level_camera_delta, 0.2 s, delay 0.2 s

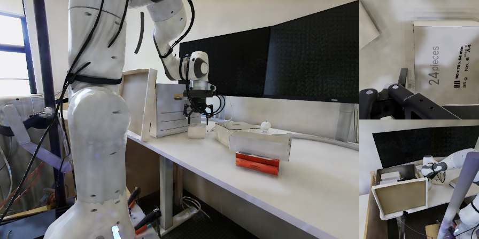R 95 194 864, 0 100 0, -97 0 22, 88. Camera 253, 0 19 98, 100 0 0

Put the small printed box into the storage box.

R500509501500500500499
